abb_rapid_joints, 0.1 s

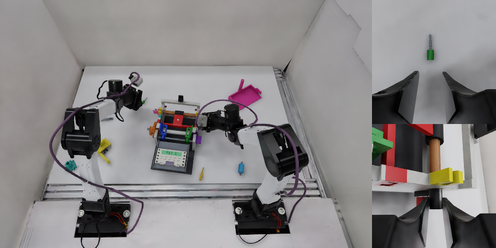R joints 17 100 42 29 -35 -66, 401 -99 84, 51 77 -39, 71 -11 70, 18. L joints -5 119 77 1 21 18, 520 218 49, 67 -41 -62, -52 -85 0, 36. Camera -170 -14 946, 53 -1 -85, -1 -100 0
T_ROB_R: MoveAbsJ [17.5,99.6,42.3,29.0,-34.9,-66.4], vmax, fine, tool0;
T_ROB_R: g_MoveTo 17.6;
T_ROB_L: MoveAbsJ [-4.7,118.9,76.8,0.8,21.1,17.8], vmax, fine, tool0;
T_ROB_L: g_MoveTo 35.8;

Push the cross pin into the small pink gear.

T_ROB_R: g_MoveTo 0.0;
T_ROB_L: MoveAbsJ [-4.8,119.2,77.0,0.3,21.6,18.3], vmax, fine, tool0;
T_ROB_L: g_MoveTo 36.2;
